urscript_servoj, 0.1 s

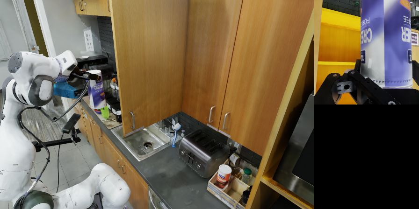R joints 5 -78 14 -109 22 99 0, 81 222 801, 82 38 -42, -43 90 -1, 76. Camera -208 -630 1096, 55 69 -46, 78 -62 0
servoj([0.0851, -1.3657, 0.2402, -1.9102, 0.3781, 1.7352, 0.0010])
rq_move(31)

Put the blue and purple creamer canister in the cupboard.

servoj([0.0902, -1.3461, 0.2394, -1.9087, 0.3778, 1.7324, 0.0065])
rq_move(149)
